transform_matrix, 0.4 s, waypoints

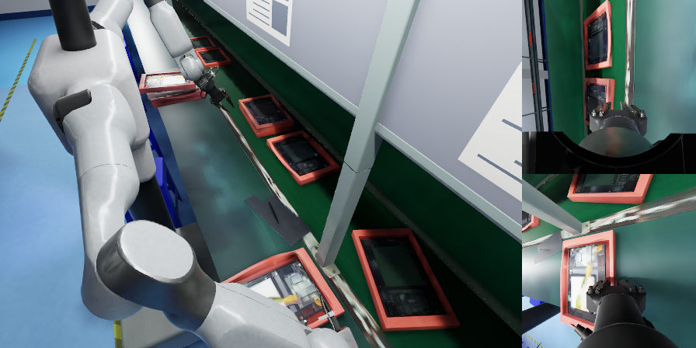R 301 -614 22, 15 39 -91, 1 -92 -39, 17. L 471 370 151, 58 -1 -82, -82 1 -58, 30. Camera 104 -787 852, 30 66 -69, 91 -42 0
right matrix: 0.988 0.011 0.152 0.301 -0.050 -0.920 0.388 -0.614 0.144 -0.391 -0.909 0.022; gripper: 0.017
left matrix: -0.008 -0.815 0.579 0.471 -1.000 0.006 -0.005 0.370 0.001 -0.579 -0.815 0.151; gripper: 0.030

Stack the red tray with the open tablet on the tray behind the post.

right matrix: 0.989 0.014 0.145 0.298 -0.045 -0.919 0.392 -0.613 0.139 -0.394 -0.908 0.039; gripper: 0.000
left matrix: -0.009 -0.815 0.579 0.471 -1.000 0.006 -0.006 0.370 0.001 -0.579 -0.815 0.151
